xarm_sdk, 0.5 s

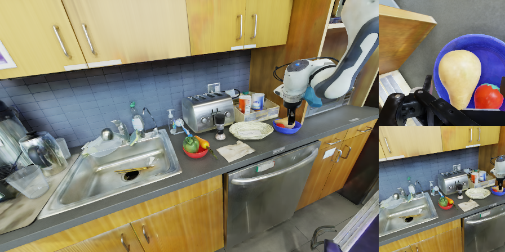R 479 -260 81, 19 -45 -87, -52 70 -48, 86. Camera 77 559 451, 82 -38 -43, -46 -88 -12
arm.set_servo_cartesian([478.8, -260.2, 81.0, -151.0, -5.8, -146.6])
arm.set_gripper_position(848)

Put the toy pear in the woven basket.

arm.set_servo_cartesian([490.3, -278.1, 48.3, -151.1, -5.8, -146.2])
